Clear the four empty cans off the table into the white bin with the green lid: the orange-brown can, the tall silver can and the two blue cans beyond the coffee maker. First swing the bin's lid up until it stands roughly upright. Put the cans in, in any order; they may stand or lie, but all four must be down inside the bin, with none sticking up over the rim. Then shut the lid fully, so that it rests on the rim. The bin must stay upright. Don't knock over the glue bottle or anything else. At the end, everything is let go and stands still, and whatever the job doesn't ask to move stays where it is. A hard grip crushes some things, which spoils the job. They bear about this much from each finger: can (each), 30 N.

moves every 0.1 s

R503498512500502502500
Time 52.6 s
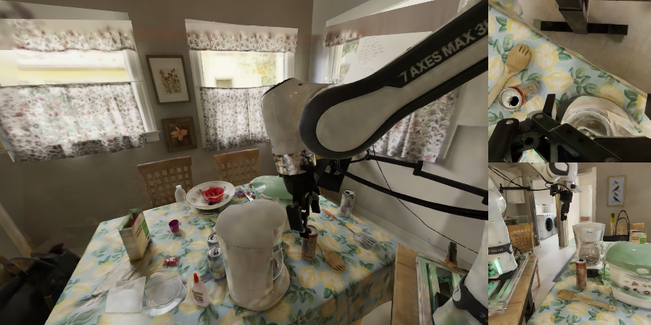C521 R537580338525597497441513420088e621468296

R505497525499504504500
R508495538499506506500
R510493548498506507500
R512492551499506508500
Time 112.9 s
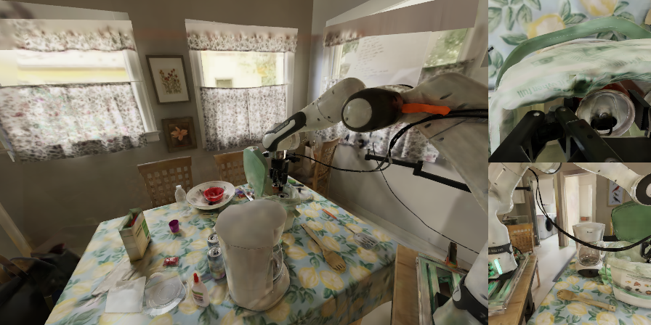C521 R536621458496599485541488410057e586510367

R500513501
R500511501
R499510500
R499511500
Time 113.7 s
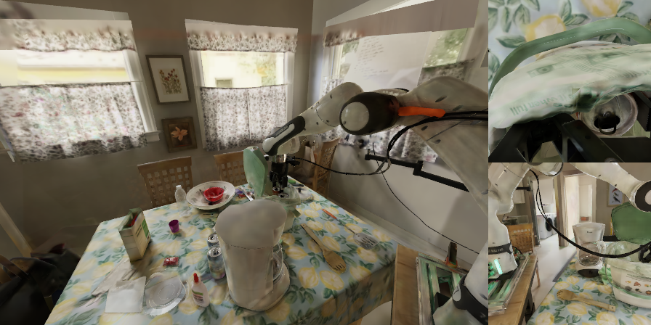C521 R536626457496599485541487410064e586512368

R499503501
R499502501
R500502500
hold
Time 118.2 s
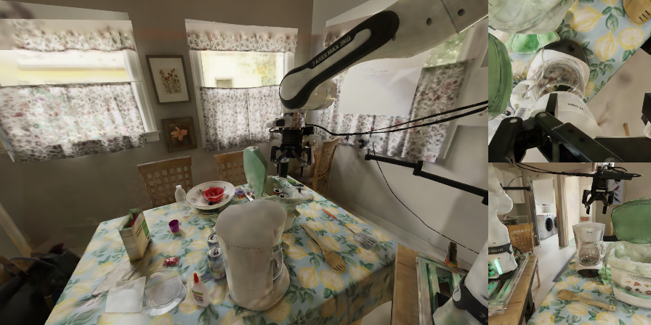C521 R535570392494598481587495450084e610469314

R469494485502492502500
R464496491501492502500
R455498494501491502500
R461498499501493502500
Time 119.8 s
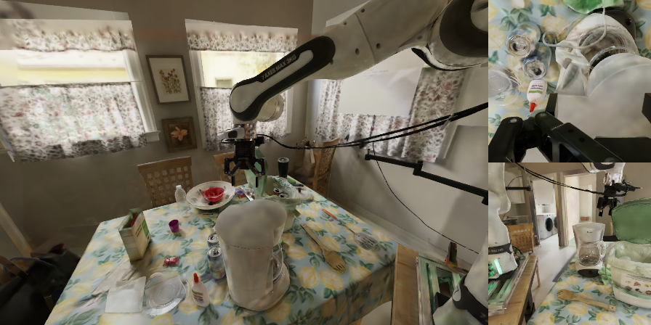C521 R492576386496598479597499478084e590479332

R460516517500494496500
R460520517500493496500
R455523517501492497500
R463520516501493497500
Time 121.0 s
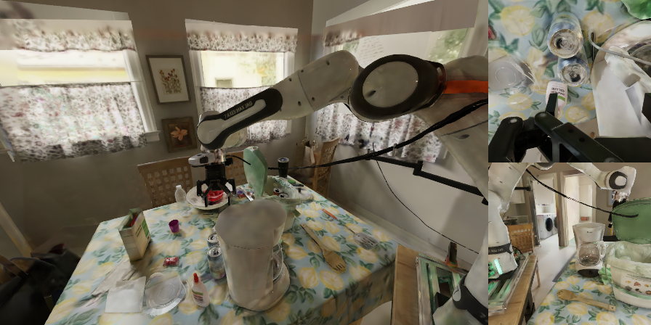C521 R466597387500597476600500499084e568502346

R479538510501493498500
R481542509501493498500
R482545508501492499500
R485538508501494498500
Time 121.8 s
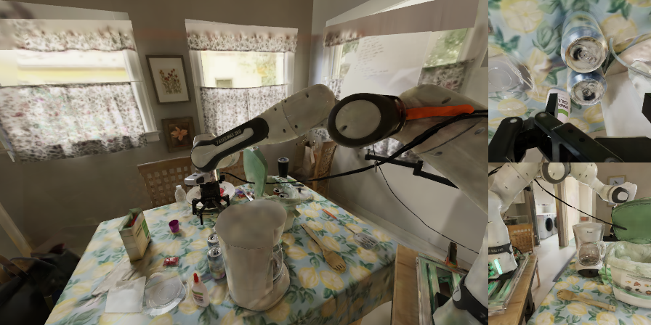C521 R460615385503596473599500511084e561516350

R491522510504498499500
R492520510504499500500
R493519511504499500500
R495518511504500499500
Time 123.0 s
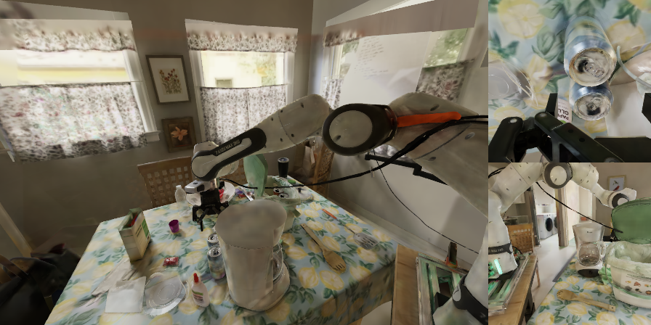C521 R459622385503596473599500512084e559521350

R496509509503500499500
R497507506
R498504504
R499501502
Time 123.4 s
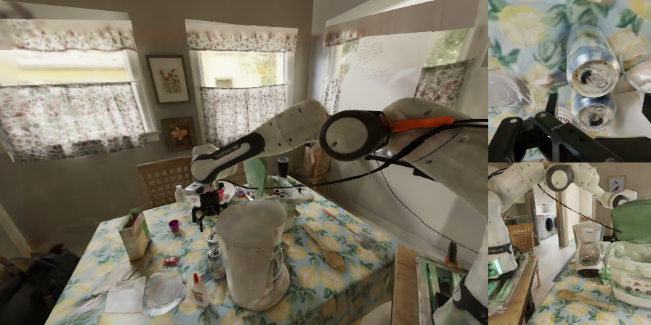C521 R458625387503597475599500513084e558524351

hold
R502498500
R503498499
R504498499
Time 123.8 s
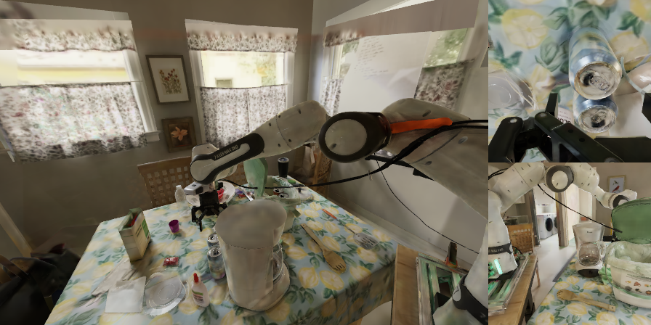C521 R457625388503597476599500512084e557525350

R504498498
R504498498
R503498498
R503498498
R503498498
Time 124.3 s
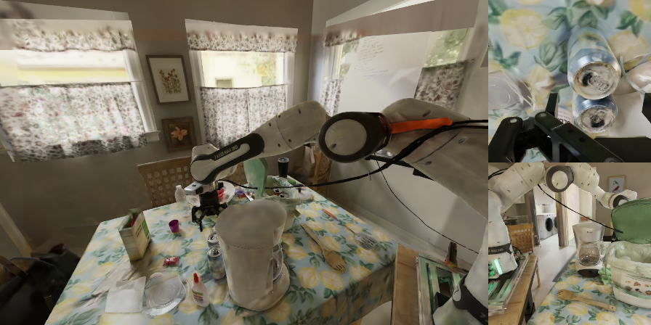C521 R457625388503597476599500512084e557525350

R503498499
R502498499
R502498499
R502498499
R501499499
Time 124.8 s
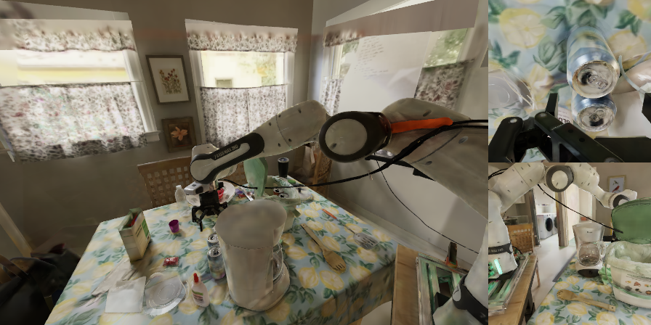C521 R458624387504597475599499512084e557524350

hold
hold
hold
hold
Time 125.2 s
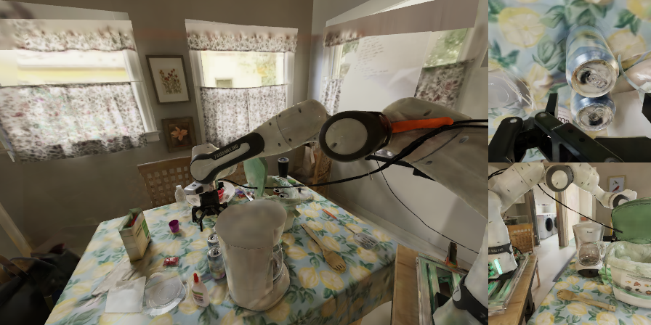C521 R458624387504597475599499512084e558524350

hold
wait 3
R499510500
R499519500
R499532500
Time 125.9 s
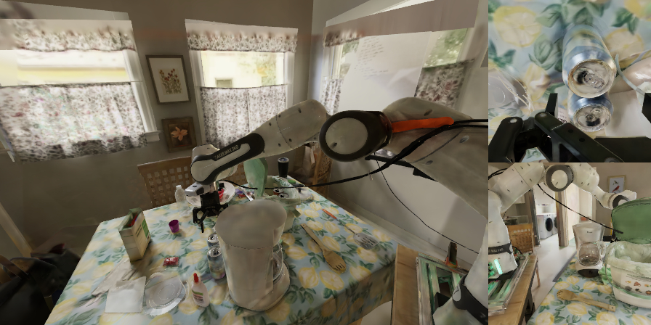C521 R459626387505597475599498512084e558524350

R496541501
R493544502
R492544503
R490535504
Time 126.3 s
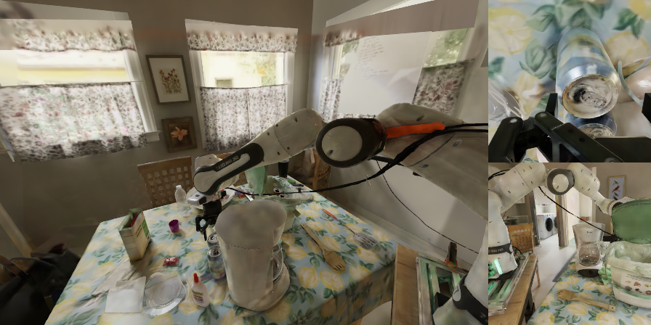C521 R461636386506596474599497511084e557528351

R489527505502499503500
R489517506502499503481
R488511507502499503481
R489508507502499503483
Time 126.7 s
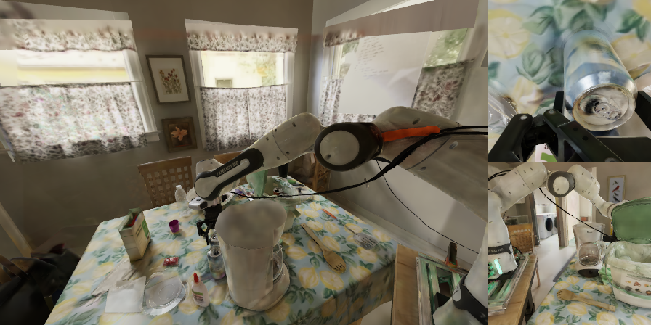C521 R461639385506596474599497511069e556530351

R489508507502499503493
R489508507502499503500
R490508506502499502500
R490508505
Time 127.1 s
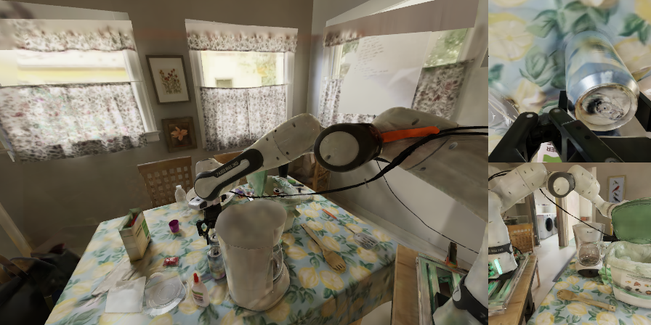C521 R460640386505597475599498511066e556531351

R492508504
R495507502
R498507501
R501506500
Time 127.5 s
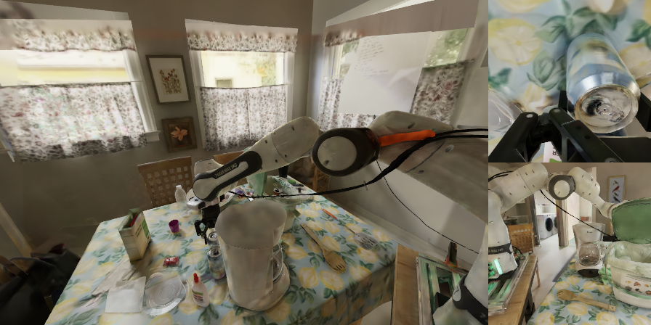C521 R457640387503597477599499511066e555533351

R502496499
R503485499
R504467499
R505448499499501500500
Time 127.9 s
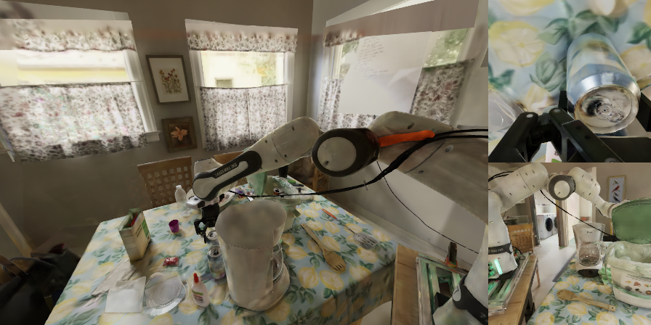C521 R456638388502597477599500511066e555532351

R510431501499506499500
R517420501499511498500
R524420500499516497500
R529425498498517496500
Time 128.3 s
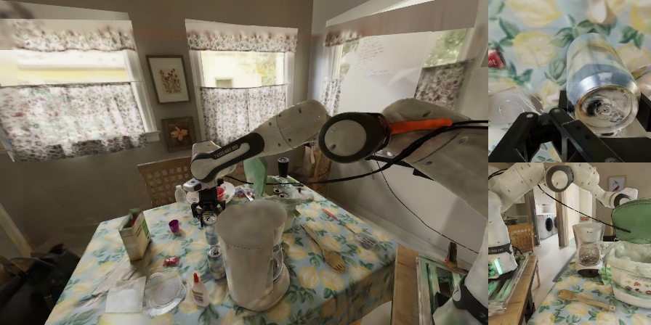C521 R455620394499598482600502502066e558524350

R529447491496513496500
R526466486495509496500
R522482483495505497500
R519490483495504497500
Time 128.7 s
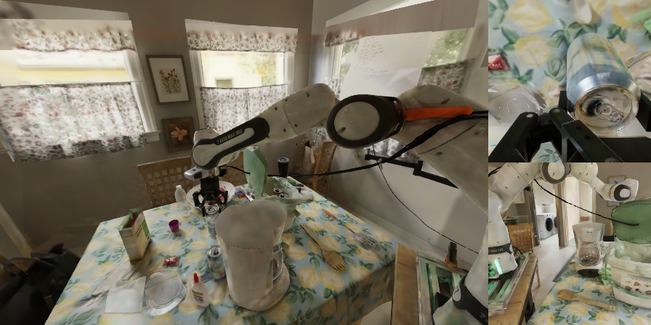C521 R458612395499598483600500495066e561516350

R517491484495503498500
R515489486495503498500
R513489488496502499500
R512491489497501498500
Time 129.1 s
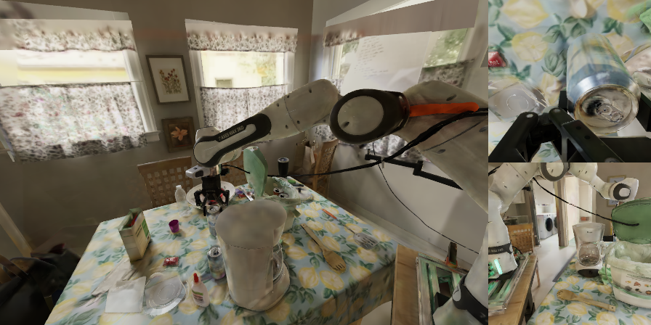C521 R460609393498598480600500493066e562514350

R510497489497500498500
R507502491
R503505495
R500506499
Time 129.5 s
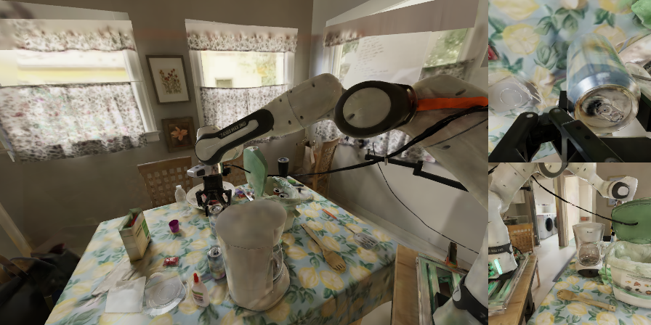C521 R462609390500598478600498493066e564511349

R498503501
R496501503
R496501503
R496501503
R496501503
R496501502
R496501502
R496502502
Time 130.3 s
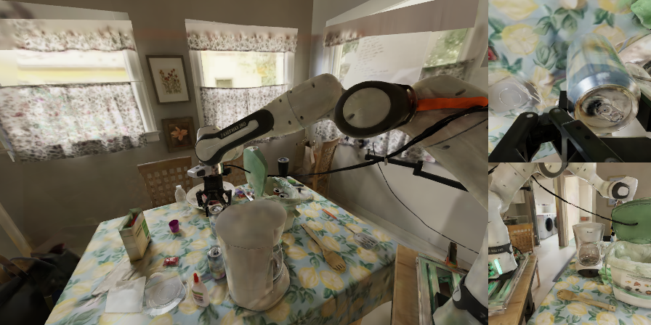C521 R462609391500598478600498493066e564511349

R497502501
R498502501
hold
hold
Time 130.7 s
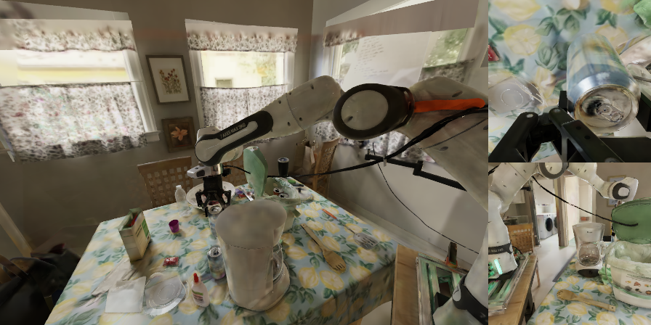C521 R462609391500597478600499492066e563512350

hold
hold
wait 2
R505483502501504499500
R510467505502509499500
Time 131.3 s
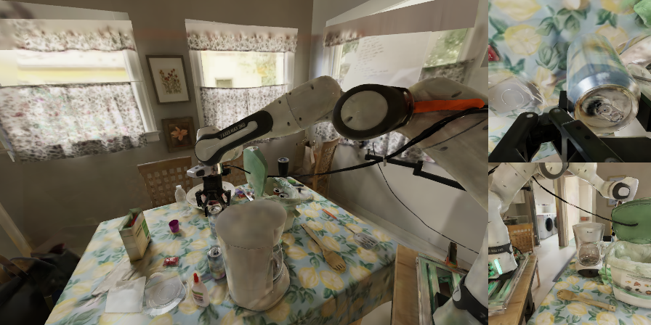C521 R461608391499598478600499491066e564511349

R517446508503515499500
R524429509504520498500
R532421506503522498500
R539420503503524498500
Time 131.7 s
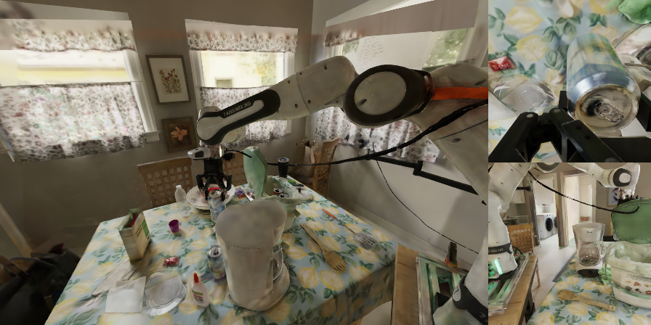C521 R464590395496598481597499475066e569503347

R546424499502524497500
R551428496502523497500
R557435490501522497500
R562440486500521497500
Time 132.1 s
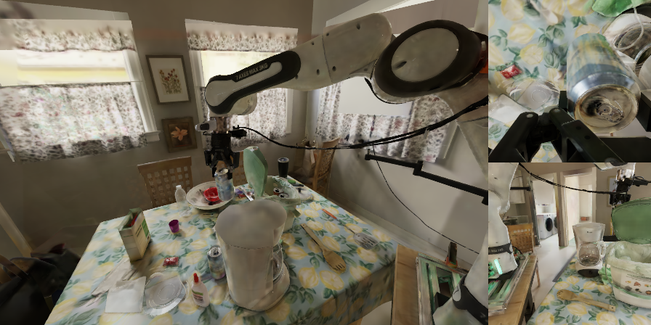C521 R474567396494598484590498456066e578490341

R563455481499517497500
R562467478499514498500
R560477476499511498500
R548488479499509499500
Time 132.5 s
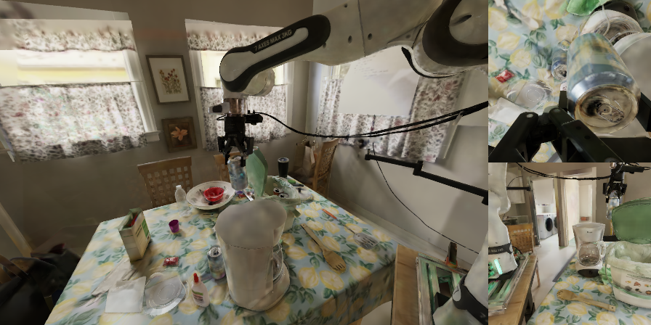C521 R488555392494598483584496446066e589480333

R549493480499508499500
R551495482499508500500
R555495482499508500500
R546496486499507500500
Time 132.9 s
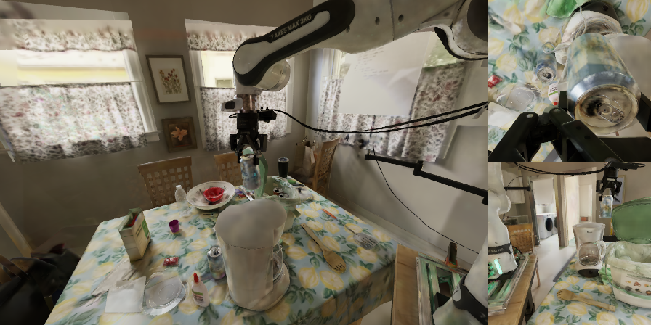C521 R499553388495598481581493442066e596475326

R548498491500508501500
R551501495500509501500
R556503499501510501500
R546503500501508501500
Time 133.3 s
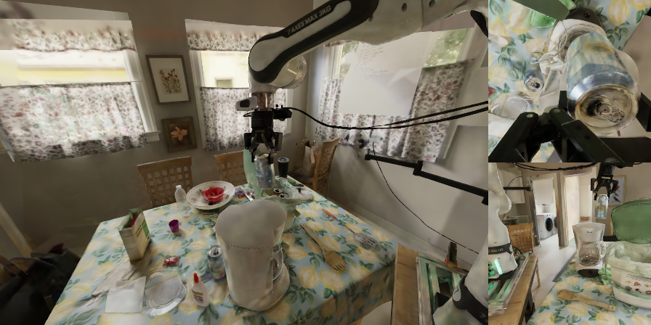C521 R512553387496598480577490436066e602471320

R543506506502509502500
R540509513503510502500
R543513520503511502500
R534511517503510502500
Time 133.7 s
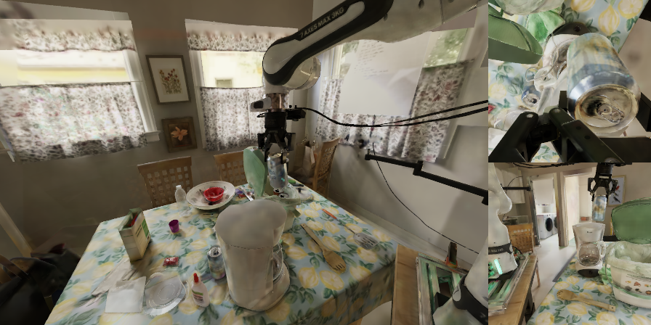C521 R523555391495598480571489430066e606470317

R531513522504510502500
R529515526505510502500
R530517532506512501500
R526514526505510500500
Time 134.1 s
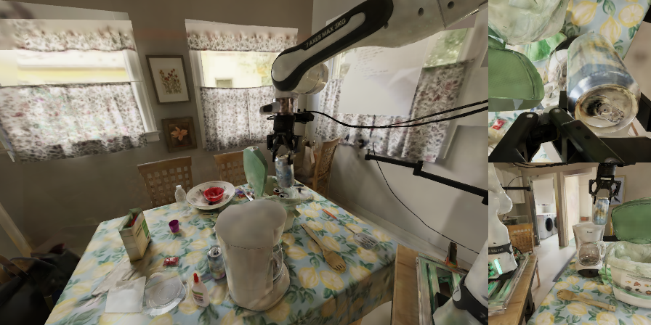C521 R530559398493598482565490424066e608470318

R524516530505510500500
R521518535506510499500
R520522542506511498500
R517520536505509498500
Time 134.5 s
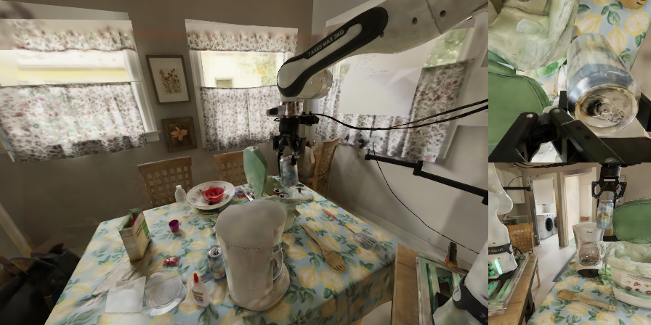C521 R536563406492598484558492419066e608470320

R514522539505509498500
R510522544505509498500
R509523550505509498500
R507518543505507498500
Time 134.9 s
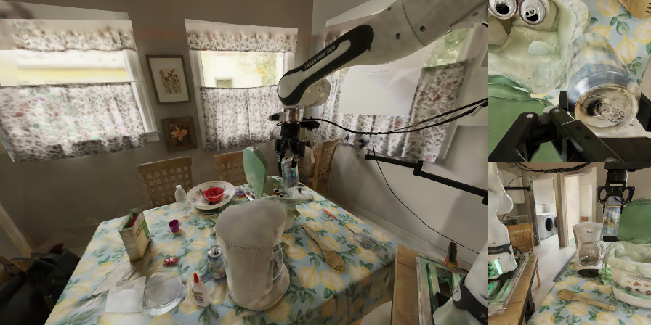C521 R539569415492599486553492415066e606472326

R504518543504506498500
R501517540504506498500
R499515539504506498500
R500514537504505498500
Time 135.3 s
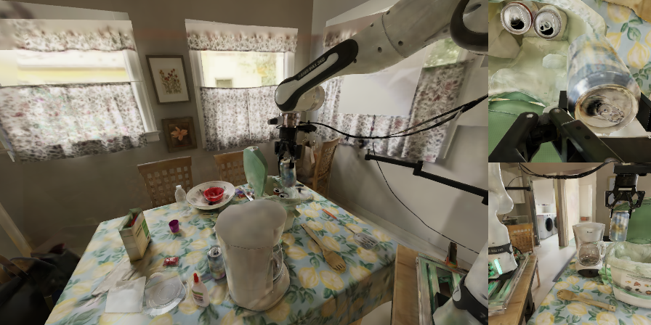C521 R539574423492599487550492414066e603475333

R500513533504504498500
R502509526504504498500
R502507523504503498500
R502506521504503499500
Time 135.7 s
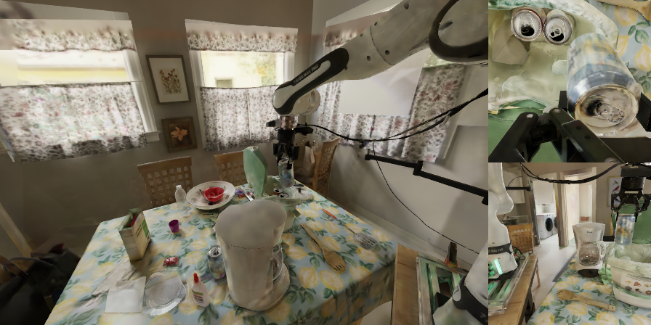C521 R538576428492599487548492413066e601477337

R502505521504503499500
R502506521504503499500
R502506520504503498500
R502507520504503498500
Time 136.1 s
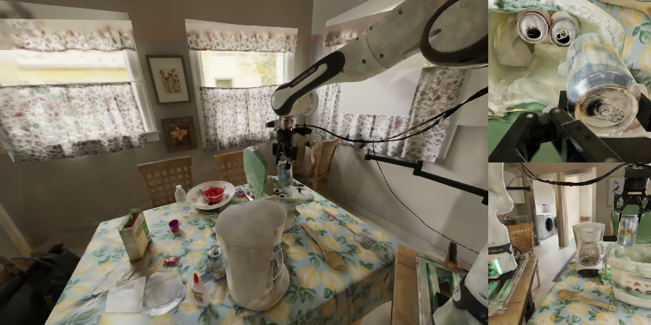C521 R537578431492599487548492413066e600479339

R503506518504503498500
R504504516504503499500
R504503513504503499500
R505501512504502499500
